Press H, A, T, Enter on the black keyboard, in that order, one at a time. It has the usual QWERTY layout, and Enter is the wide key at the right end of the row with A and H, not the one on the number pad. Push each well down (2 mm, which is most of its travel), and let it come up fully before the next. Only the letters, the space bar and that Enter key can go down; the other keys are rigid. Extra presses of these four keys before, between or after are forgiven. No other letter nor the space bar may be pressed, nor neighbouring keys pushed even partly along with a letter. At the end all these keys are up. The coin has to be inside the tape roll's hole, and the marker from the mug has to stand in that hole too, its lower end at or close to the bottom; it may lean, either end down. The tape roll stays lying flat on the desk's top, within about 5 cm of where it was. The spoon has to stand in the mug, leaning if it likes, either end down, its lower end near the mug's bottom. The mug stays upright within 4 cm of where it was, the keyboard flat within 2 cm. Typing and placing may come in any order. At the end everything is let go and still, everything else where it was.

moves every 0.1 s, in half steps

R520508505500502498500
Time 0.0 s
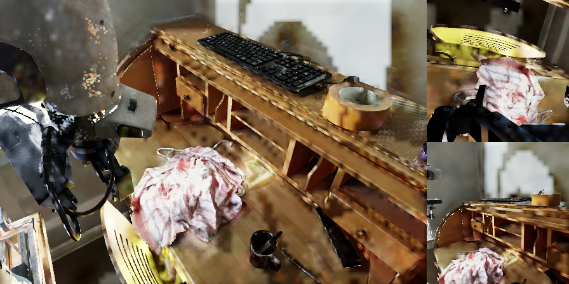C539 R449592334480596520428472564089e350517285

R543516511498504496500
R583530521495508490492
R616540529495510488492
R642548535493512486488
R659552542491514487494
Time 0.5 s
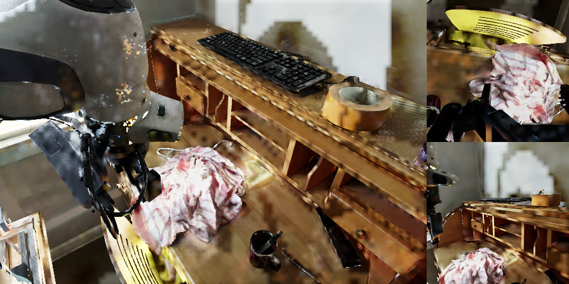C539 R464598337489598519429479568077e359514290

R669552546491516487490
R675554547491516487495
R677552547493516486489
R679552545493516486494
R679552545493518484489
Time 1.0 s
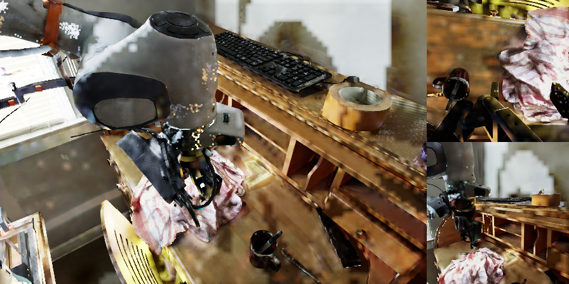C539 R493609345501599515434489574062e381511305

R681554545491518485494
R669550544491516485490
R661546540493514486495
R632536534495512488495
R608526527495512490500
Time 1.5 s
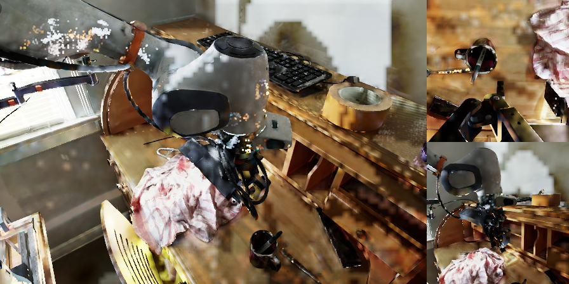C539 R518619351510599510439498579051e400515319

R573512518498508494500
R547500511500506496500
R528492506
R518490505
R514490503
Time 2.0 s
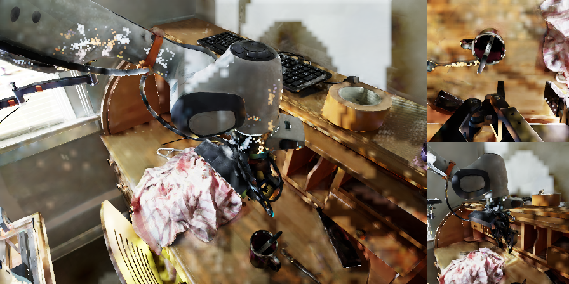C539 R524620353512599509440500580051e406518323

R512492503
R510494503
R506498504
hold
hold
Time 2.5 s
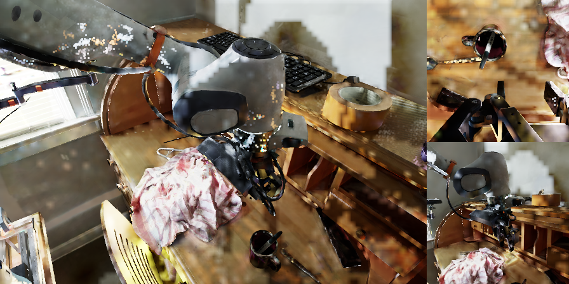C539 R526619353513599509441500581051e406518323

hold
hold
hold
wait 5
R495518512500488498493
R493538524502478494493
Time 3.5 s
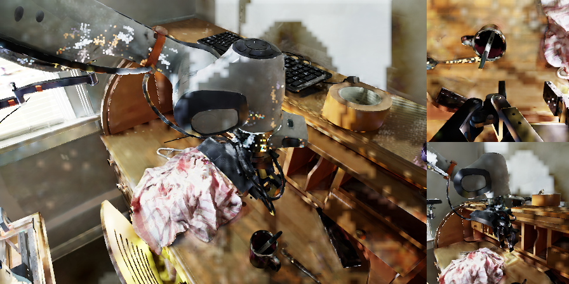C539 R526620354513599509440500580046e407518324

R491574547505456490482
R488608565507438484487
R485636577509424479475
R485648581509416477485
R491648581507418478476
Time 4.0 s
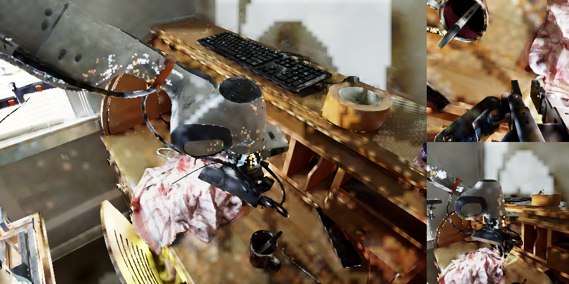C539 R523640369515597521414502551018e412523329

R499640578507424478486
R511622573505438480486
R521606573505450484493
R533592574503462486495
R543584577503470486500
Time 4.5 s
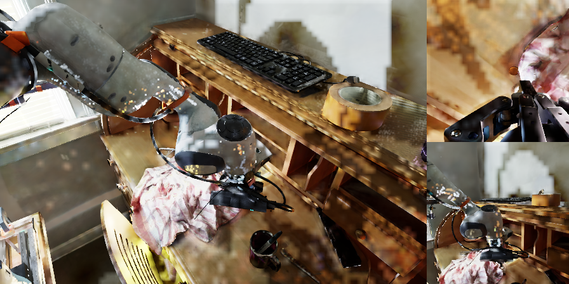C539 R522662383514595528402508520001e423532336

R542570568503478488500
R542558556503484490500
R534536534503490492500
R527516516504492494500
R520504505504494494500
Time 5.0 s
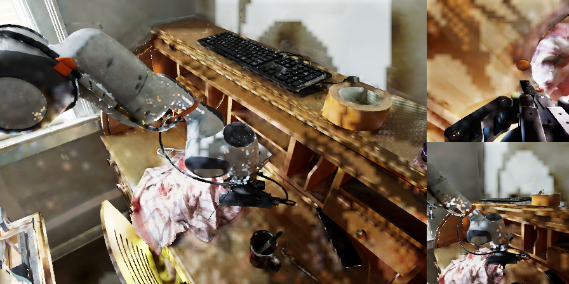C539 R526671392514595529401511513001e430541340

R516496501504496494500
R512496499504496496500
R508498500504496496500
R506500500
R504500500
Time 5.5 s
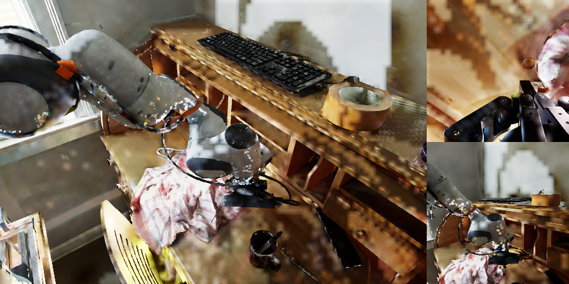C539 R528670392515594531401512512001e431541339

R502502500
hold
hold
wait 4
R502514504
R505528510
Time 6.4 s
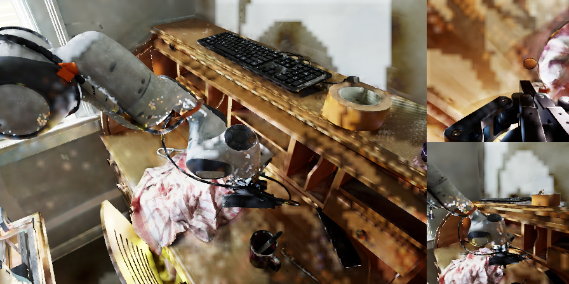C539 R528671392516594531401513512001e431542339

R503540512
R505546512
R504542508
R506532506
R506522504
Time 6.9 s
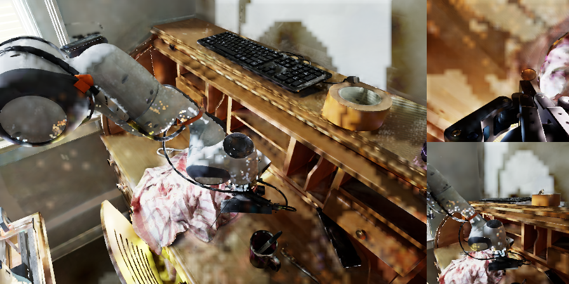C539 R527678393516594531401513512001e434546341

R506514504
R506510504
R504508504
R504510504
R504510504
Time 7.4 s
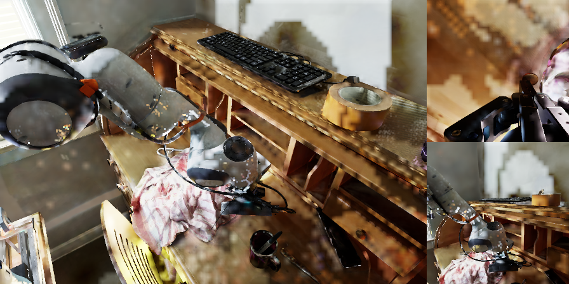C539 R528680393516594531402513512001e435547341

R504512504
R502512504
R502510504
R502506504
R502506502
R502506502
R502506502
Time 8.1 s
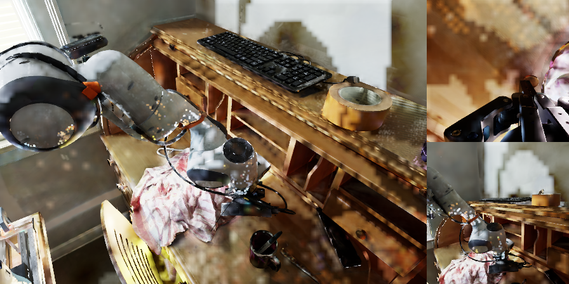C539 R528681393516594531402513512001e435548341

R502506502
R502506502
R500506502
R500506500
R498506500
R498506500
R498506498
R498506498
R498508498
R498512498
R499512488
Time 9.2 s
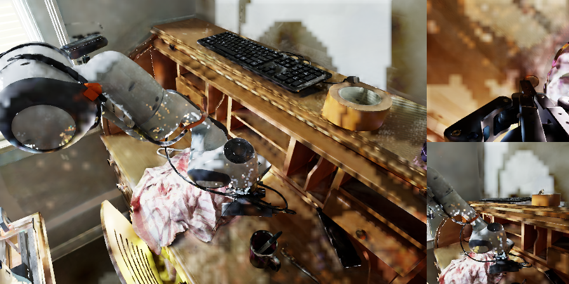C539 R528681393516593532402513512001e436548340

R501512476
R500512466
R501512454
R501512446
R496512440
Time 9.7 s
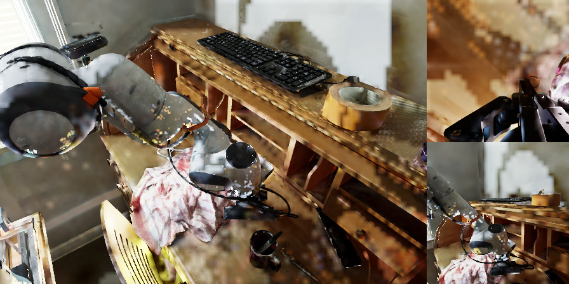C539 R530681391516593533402513512001e437548338

R490512438
R484512437
R480512435
R474512431494500502500
R469512428494500502500
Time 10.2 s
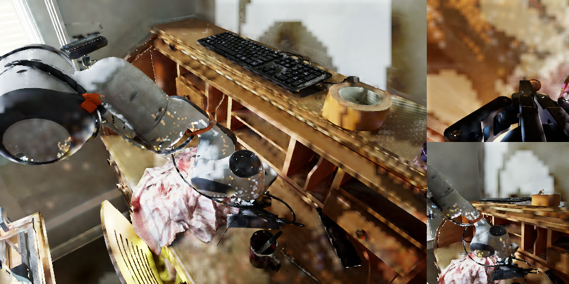C539 R532681385517592534402514512001e438548335

R467512426492500502500
R463512426492500504500
R462510430494500504500
R460510432494500504500
R500500500500500500500
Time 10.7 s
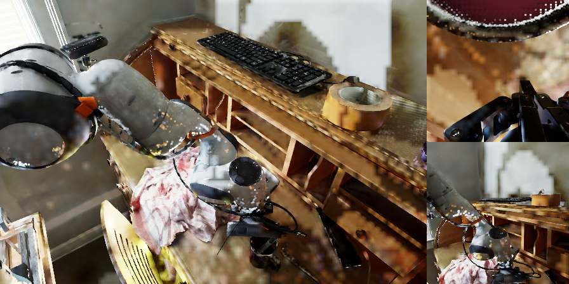C539 R532681379518592534402515513001e438547333

hold
R500498504
R498498506
R498498506e498500506
R498498504
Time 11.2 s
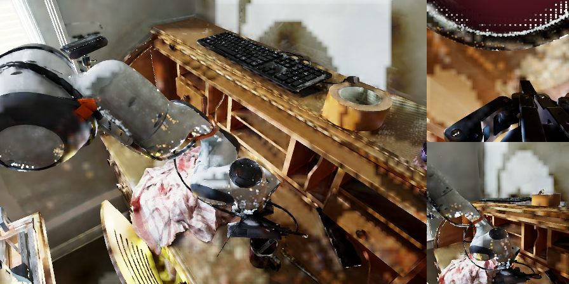C539 R533681379518592534402515513000e438547332

R498498504
R496498504
R497484508
R497470512
R492454525496500502500
R488440535494500502500
R482432539492500504500
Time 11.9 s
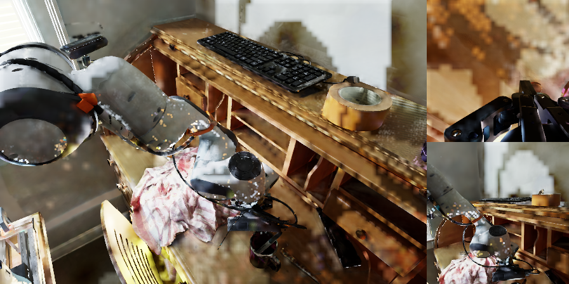C539 R532679384518592534402515511000e437547334

R477428542492500506500
R479440523494502506500
R484452505496502504500
R487464489496504504500
R489472481496504504500
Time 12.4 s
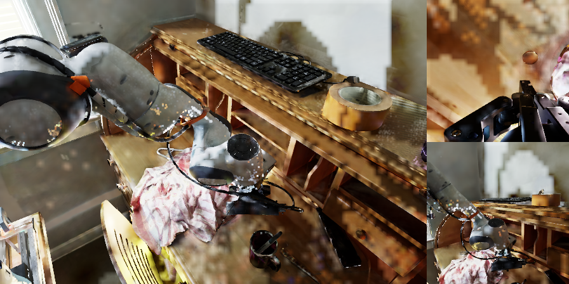C539 R531675390518593533402515510000e434545338

R489472481496504504500
R487472485496502504500
R485474489
R486480493
R486488495
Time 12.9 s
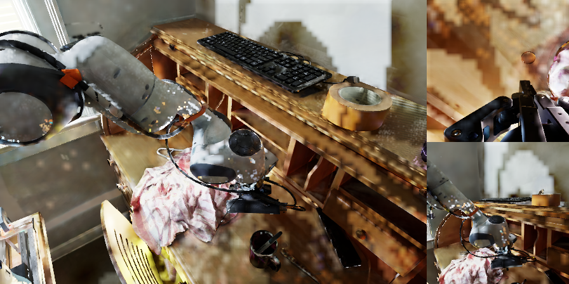C539 R531671389516594531402514511000e433542337

R490498497
R494502498
R500506498
R504504500
R506502502
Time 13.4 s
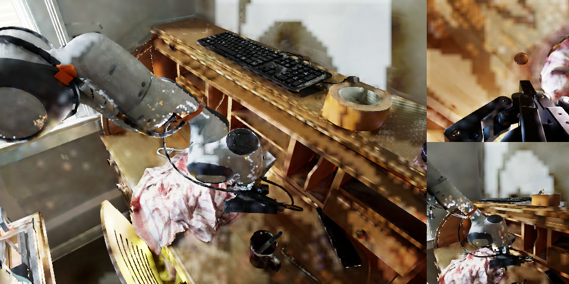C539 R529671388516594531401513511000e431541337

R508502502
R506502502
R506502502
R506502502
R506502502
R506502502
R506502500500516502514
R508504500498532504505
R506504496498558508511
R504506498497578512500
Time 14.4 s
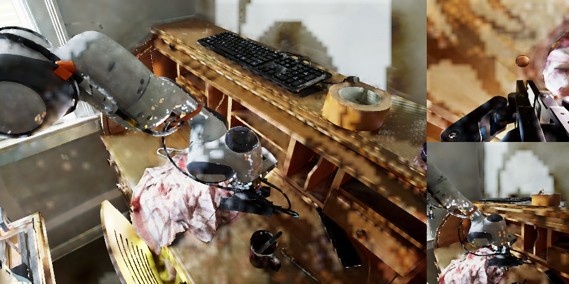C539 R530671387518595527405510528011e430541340

R500510496497592514515
R498512494497598514508
R498516492495600516514
R499518488495600516508
R501526490495592518508
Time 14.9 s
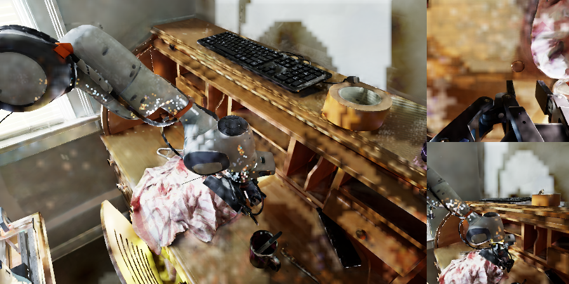C539 R529671386521597513438503578031e424543351

R508530496495586518500
R514536499495574518500
R518540501495568516500
R520544503495548512500
R518548505497530508500
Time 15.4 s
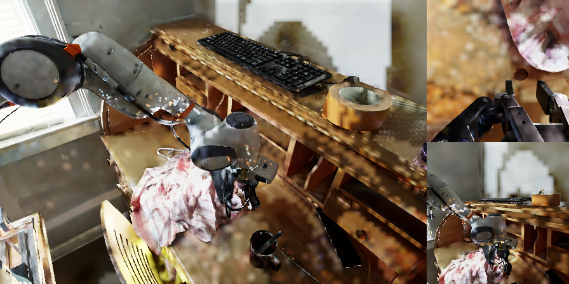C539 R530676385516599504476500597033e423549359

R514544505498516506500
R510538505498508504500
R506530506500506504500
R506524506
R504522506
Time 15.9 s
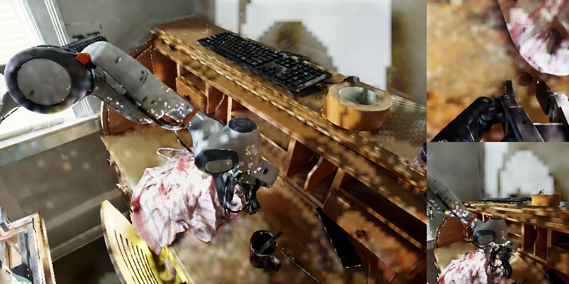C539 R531680385515599501480502598033e425554361

R504520506
R504522506
R504522506
R504520506
R504518506
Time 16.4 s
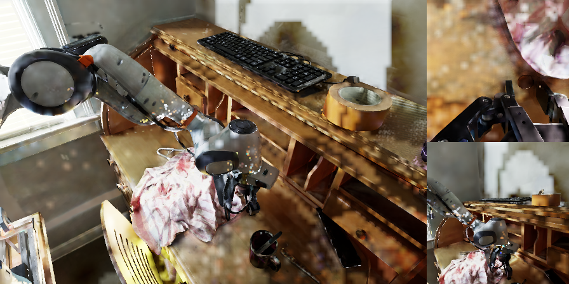C539 R531682385515599501480502598033e425555361

R504516506
R502514506504502504500
R502514506
R498514506
R496514504
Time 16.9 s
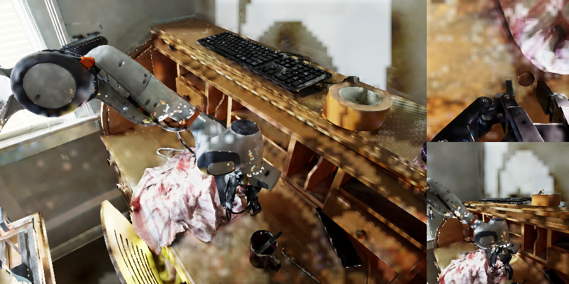C539 R532682385515599502481501598033e426556361

R496514504
R494514502
R494512502
R494512502
R494512502
R494512502
R492506502
R490498503
R488498501
R486498501
R486500501
R486502501
R486506501
R486508501
R486508501
R486508501
R486508501
R486508501
R486508501
R486508501
R486508501
R486508501
R486508501
R486508501
R486508501
R486508501
R486508501
R486498501
R486488501
R484486501
R484486499
R484488499
R484490499
R484494499
R484496499
R484500499
R484504499
R484506499
R484510499
R484510499
R484510499
R484510499
R484510499
R484510499
R484510499
R484510499
R484510499
R484510499
R484510499
R484510499
R484510499
R484510499
R484506499500498502495
R484504499500498502495
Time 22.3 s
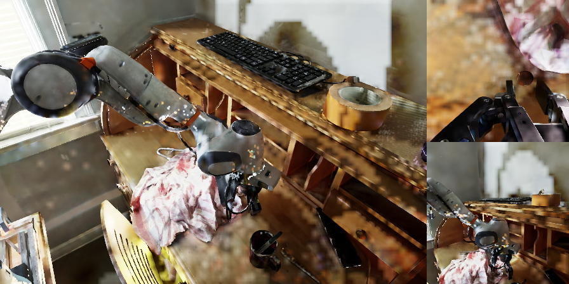C539 R532682386514599502482500598030e426556361

R484502499500498502493
R482500499
R482502499
R482502499
R482502499
R482502499
R482502499
R482502499
R482502499
R482502499
R482502499
R482502499
R482502499
R482502499
R482502499
R482502499
R482502499
R482496499498498502508
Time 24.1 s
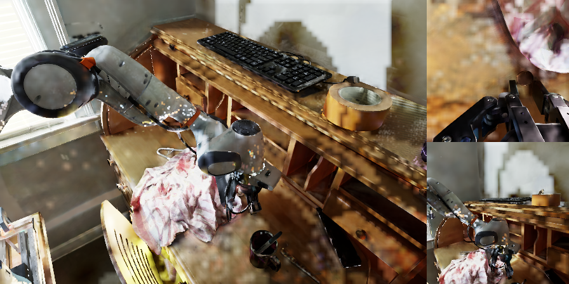C539 R532682386514599502482500598026e426556361

R482488499498498502508
R484480497498498502506
R488472493
R488472493
R488472493
R488472493
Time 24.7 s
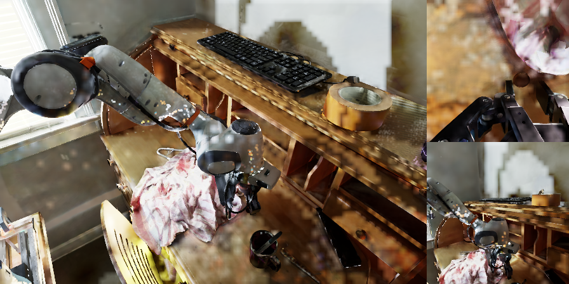C539 R532682386514599503481500598033e426555361

R490472493
R491472491
R493476490
R493484490
R496492494
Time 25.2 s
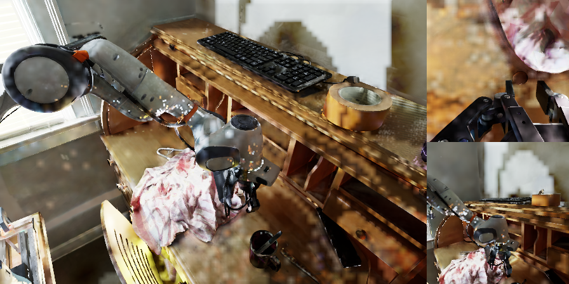C539 R530678386513599502481500598033e424553360

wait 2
R504504500
R506504502
R506502502
R506502502
R506502502
R506502502
R506502502
R506502502
R508510502
R510516501500500502500
R510520501
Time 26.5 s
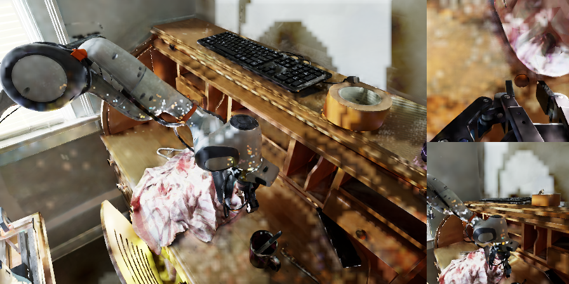C539 R530679385513599502481501598033e424552360

R510522503
R510522503
R510522505
R510520505
R510520505
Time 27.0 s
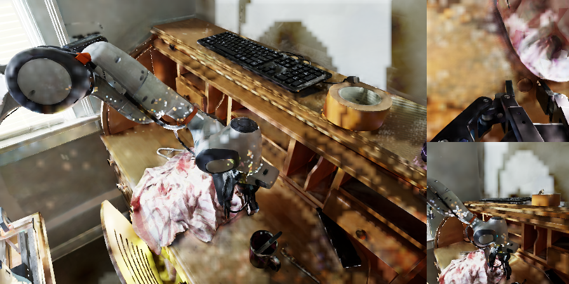C539 R530681384512599500480502598033e425554361

R508516507
R508514507
R509510509
R509508509
R509508509
